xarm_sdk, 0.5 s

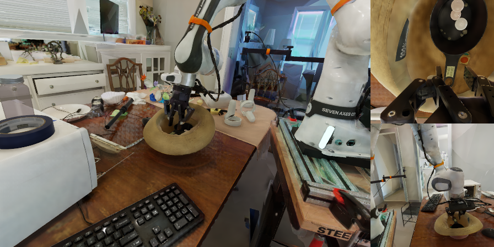R 509 9 86, 9 16 -98, -96 26 -5, 41. Camera 285 666 414, 24 -88 -42, -95 -30 7
arm.set_servo_cartesian([509.3, 9.4, 86.2, -177.2, 10.4, -104.6])
arm.set_gripper_position(394)

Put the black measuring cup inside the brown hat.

arm.set_servo_cartesian([510.1, 10.8, 190.2, -176.3, 9.8, -105.3])
arm.set_gripper_position(389)
